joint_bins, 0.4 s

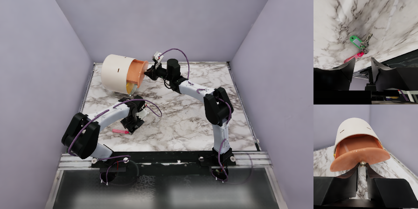R joints 33 122 91 26 -27 -2, 481 95 215, 50 86 -7, 86 -50 -1, 18. L joints -34 87 51 -54 0 12, 174 204 42, -1 2 -100, -71 -71 0, 50. Camera -113 44 852, 49 -1 -87, -1 -100 0

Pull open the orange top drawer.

124 120 117 131 124 128 15 128 128 128 128 128 128 144
